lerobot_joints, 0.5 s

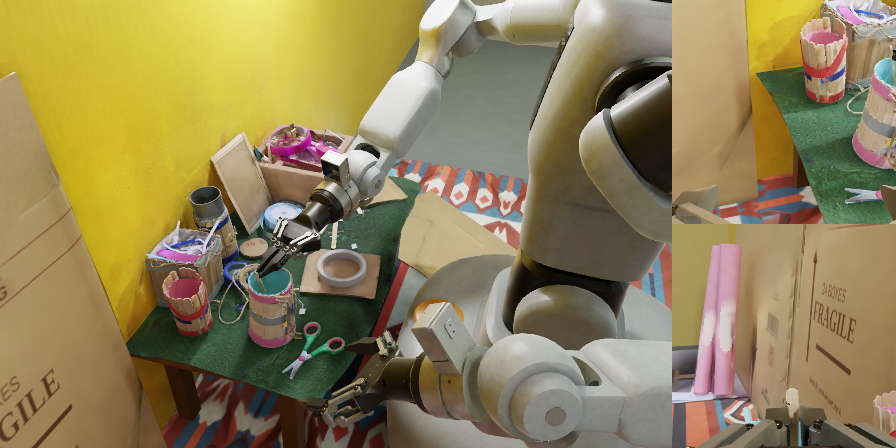R joints 1 59 -85 84 67 30 -8, 478 146 144, 27 95 -14, 96 -27 1, 7. L joints 114 -82 -73 -136 -14 33 45, 303 323 171, 80 -22 -56, -27 -96 1, 102. Camera 136 758 789, 26 -74 -62, -95 -33 0
{"right_j1.pos": 1.2, "right_j2.pos": 59.0, "right_j3.pos": -85.2, "right_j4.pos": 84.2, "right_j5.pos": 66.6, "right_j6.pos": 29.8, "right_j7.pos": -7.9, "right_grip.pos": 7, "left_j1.pos": 113.8, "left_j2.pos": -81.5, "left_j3.pos": -73.0, "left_j4.pos": -136.2, "left_j5.pos": -13.6, "left_j6.pos": 33.4, "left_j7.pos": 45.0, "left_grip.pos": 100}

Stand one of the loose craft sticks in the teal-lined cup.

{"right_j1.pos": -1.9, "right_j2.pos": 59.0, "right_j3.pos": -82.3, "right_j4.pos": 82.1, "right_j5.pos": 64.8, "right_j6.pos": 29.7, "right_j7.pos": -9.5, "right_grip.pos": 23, "left_j1.pos": 113.8, "left_j2.pos": -81.5, "left_j3.pos": -73.0, "left_j4.pos": -136.2, "left_j5.pos": -13.6, "left_j6.pos": 33.4, "left_j7.pos": 45.0, "left_grip.pos": 100}
